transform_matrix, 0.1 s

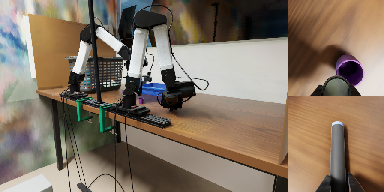R 234 -334 13, 74 40 -53, 44 -90 -6, 14. L 211 -118 60, 15 -26 -95, -87 -49 0, 20. Camera -519 -792 242, 74 64 -20, 66 -75 0
right matrix: 0.505 0.438 0.744 0.234 0.188 -0.897 0.400 -0.334 0.843 -0.062 -0.535 0.013; gripper: 0.014
left matrix: 0.469 -0.871 0.148 0.211 -0.829 -0.492 -0.265 -0.118 0.303 0.002 -0.953 0.060; gripper: 0.020

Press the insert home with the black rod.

right matrix: 0.504 0.437 0.745 0.234 0.186 -0.897 0.400 -0.334 0.843 -0.063 -0.534 0.013; gripper: 0.008
left matrix: 0.467 -0.871 0.152 0.206 -0.828 -0.491 -0.272 -0.117 0.311 0.001 -0.950 0.066; gripper: 0.014
